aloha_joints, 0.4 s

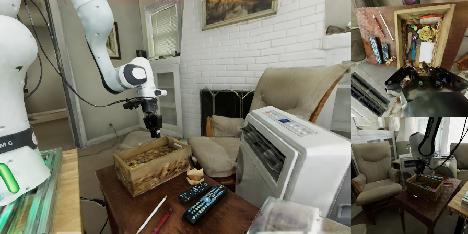R joints 52 27 -28 -139 -2 159 20, 446 146 180, 2 -21 -98, -14 97 -21, 33. Camera 177 -549 452, 46 85 -25, 87 -49 -7
[0.910, 0.463, -0.490, -2.422, -0.030, 2.777, 0.356, 0.39]

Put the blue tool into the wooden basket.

done
